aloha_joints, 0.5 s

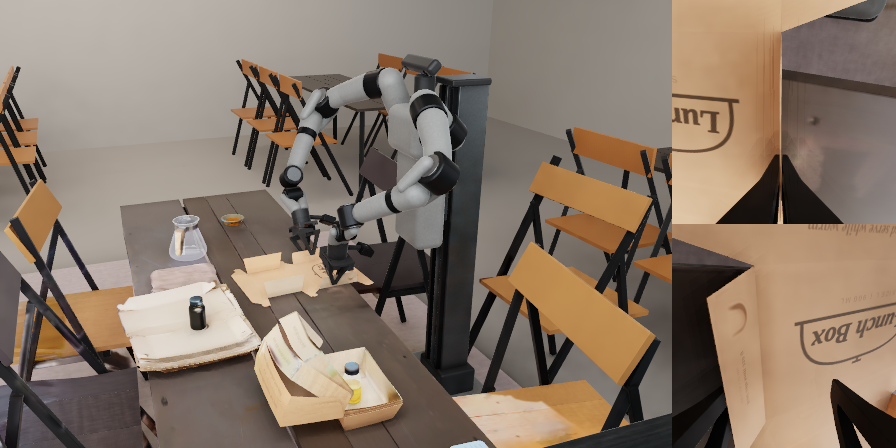R joints -64 49 -97 -94 -63 -34 -5, 302 -116 33, -6 46 -88, -9 88 47, 59. L joints -45 57 -79 -116 -57 -22 -48, 289 82 20, 2 -20 -98, -8 98 -20, 1. Camera 882 1695 821, -33 -88 -34, -94 35 0
[-0.778, 0.992, -1.377, -2.017, -0.996, -0.389, -0.834, 0.01, -1.111, 0.861, -1.689, -1.634, -1.099, -0.585, -0.096, 0.66]

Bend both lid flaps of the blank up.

[-0.776, 0.992, -1.378, -2.021, -0.997, -0.386, -0.828, 0.00, -1.176, 0.820, -1.711, -1.705, -0.981, -0.544, -0.356, 0.64]
